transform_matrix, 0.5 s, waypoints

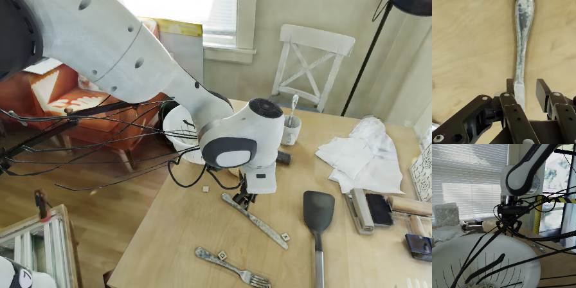R 594 -53 69, -2 1 -100, 95 30 -2, 30. Camera 328 -348 688, 35 63 -70, 87 -50 -2
matrix: -0.302 0.953 -0.019 0.594 0.953 0.303 0.011 -0.053 0.016 -0.015 -1.000 0.069; gripper: 0.030

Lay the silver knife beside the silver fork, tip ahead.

matrix: -0.274 0.962 -0.002 0.593 0.962 0.274 -0.006 -0.054 -0.005 -0.004 -1.000 0.074
